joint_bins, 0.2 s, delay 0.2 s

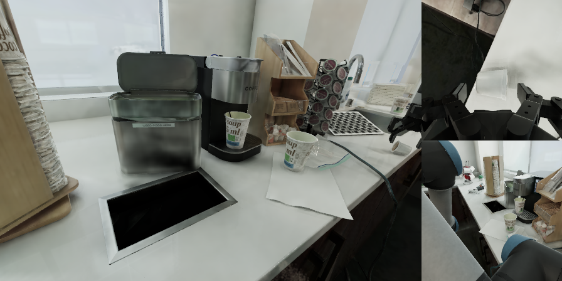R joints -248 -62 91 -119 -90 -180, 369 -544 48, 0 0 -100, 92 39 0, 72. Camera 267 489 332, 73 -53 -42, -57 -82 5

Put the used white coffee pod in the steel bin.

128 128 128 128 128 129 96
